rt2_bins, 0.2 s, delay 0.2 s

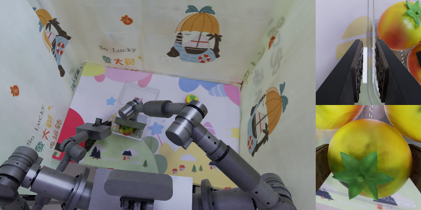R 313 142 53, -8 25 -96, -7 -97 -25, 69. L 326 248 56, 60 -35 -72, -16 -93 32, 11. Camera -35 -39 1180, 40 2 -91, 9 -100 1

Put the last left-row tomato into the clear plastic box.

0 130 127 128 128 128 128 67 128 128 128 128 128 128 249
